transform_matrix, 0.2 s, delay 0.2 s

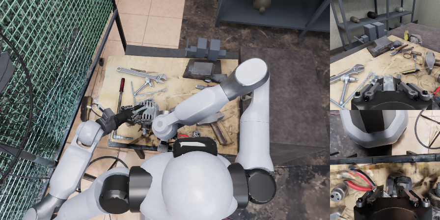R 259 47 75, 14 -2 -99, 17 99 0, 28. L 378 155 177, 54 -68 -50, -78 -62 0, 21. Camera -37 57 1161, 38 0 -93, -4 -100 -1
right matrix: -0.976 0.170 0.137 0.259 0.169 0.985 -0.023 0.047 -0.139 0.001 -0.990 0.075; gripper: 0.028
left matrix: 0.310 -0.785 0.536 0.378 -0.391 -0.620 -0.680 0.155 0.866 0.001 -0.499 0.177; gripper: 0.021

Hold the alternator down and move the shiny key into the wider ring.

right matrix: -0.975 0.173 0.136 0.259 0.171 0.985 -0.026 0.047 -0.139 -0.002 -0.990 0.100; gripper: 0.040
left matrix: 0.311 -0.784 0.537 0.379 -0.391 -0.620 -0.680 0.156 0.866 0.002 -0.499 0.177; gripper: 0.020
